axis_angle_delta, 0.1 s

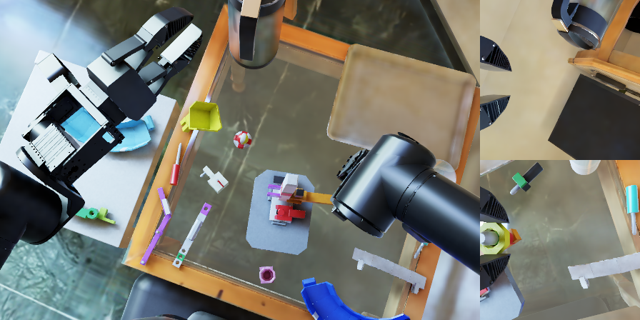R 343 -142 99, -1 0 -100, -95 32 1, 35. L 444 179 429, 89 -45 1, 17 36 92, 29. Camera 172 16 1086, 18 6 -98, 31 -95 0

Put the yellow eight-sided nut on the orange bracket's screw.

right position: -0.2 0.0 0.1; rotation: 0.02 0.09 1.00 6.1; gripper: 0.0
left position: 0.0 0.0 0.0; rotation: 0.69 0.40 -0.60 0.1; gripper: 3.0
